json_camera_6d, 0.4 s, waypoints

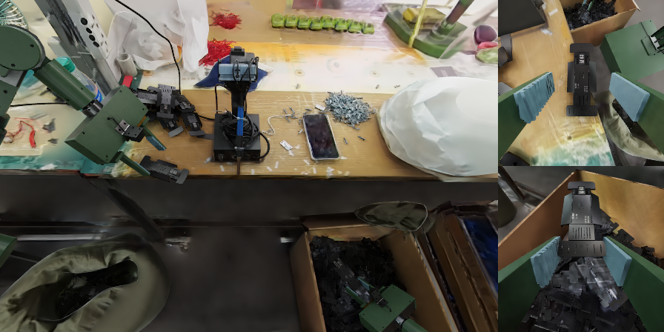R 366 414 800, -42 -17 89, 85 -43 31, 49. L -233 -18 557, 44 59 67, -29 80 -52, 70. Camera 1267, 4 -52 -85
{"right": {"position": [0.366, 0.414, 0.800], "rotation": [-0.333, -0.887, -0.320, 0.846, -0.431, 0.313], "gripper": 0.049}, "left": {"position": [-0.233, -0.018, 0.557], "rotation": [0.849, -0.031, -0.528, -0.292, 0.805, -0.517], "gripper": 0.070}}

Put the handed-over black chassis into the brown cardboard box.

{"right": {"position": [0.404, 0.476, 0.863], "rotation": [-0.221, -0.939, -0.264, 0.936, -0.280, 0.211], "gripper": 0.015}, "left": {"position": [-0.235, -0.017, 0.560], "rotation": [0.849, -0.032, -0.527, -0.292, 0.803, -0.519], "gripper": 0.070}}
